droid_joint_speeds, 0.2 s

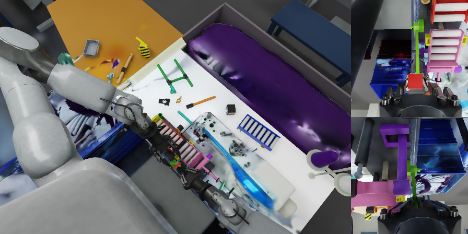R joints 17 49 -112 109 -129 -17 -3, 240 67 96, -2 86 -52, -100 -3 -1, 8. L joints -10 -12 85 -127 145 -8 -25, 237 71 185, 3 -73 -69, 100 3 1, 48. Camera 137 -34 1086, 24 25 -94, 73 -69 0

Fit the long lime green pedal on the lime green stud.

[0.00, 0.00, 0.00, 0.00, 0.00, 0.00, 0.00, 1.00, 0.06, -0.12, 0.02, 0.04, 0.00, -0.01, 0.11, 0.46]
